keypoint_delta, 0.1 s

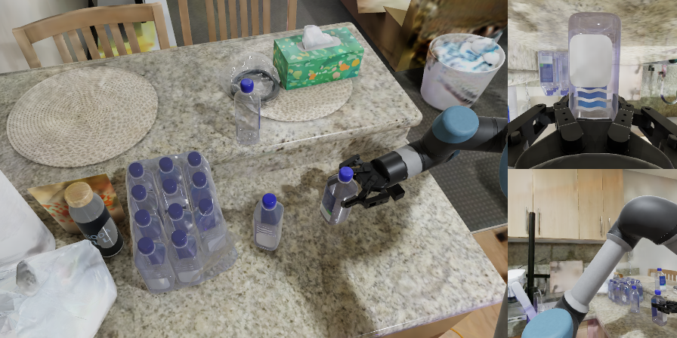R 197 735 520, -91 14 -38, 38 0 -92, 57. Camera 857, 0 78 62, 100 0 0

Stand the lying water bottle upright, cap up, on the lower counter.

R500500500516500463486500536
